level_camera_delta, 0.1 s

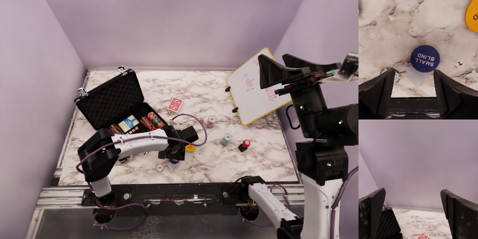R 244 308 358, -27 -42 86, 88 24 40, 83. L -17 842 300, -3 96 29, 100 5 -8, 57. Camera 889, 2 86 51, 100 -2 0

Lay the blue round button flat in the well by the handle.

R500500500 L515492506506496494501
